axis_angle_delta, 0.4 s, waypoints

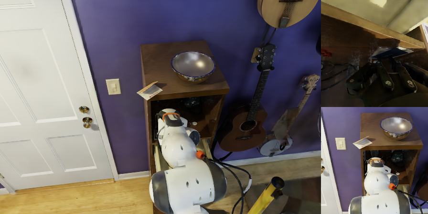R 662 54 239, 67 38 -63, -50 87 0, 26. Camera -172 119 1278, 70 -5 -71, -7 -100 0

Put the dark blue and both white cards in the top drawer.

position: -4.4 0.1 -2.2; rotation: -0.46 0.89 -0.05 5.3; gripper: 2.5
